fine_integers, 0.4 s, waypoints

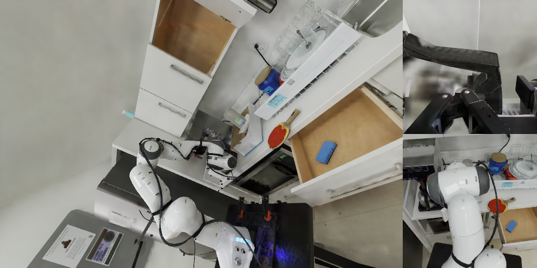R 452 377 163, 22 98 0, 0 0 100, 54. Camera -15 -772 544, 50 85 -15, 30 -34 -89
45249,37695,16309,2336,21072,20980,5391

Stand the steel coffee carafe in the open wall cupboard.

45847,41505,16109,1500,21468,21436,5482
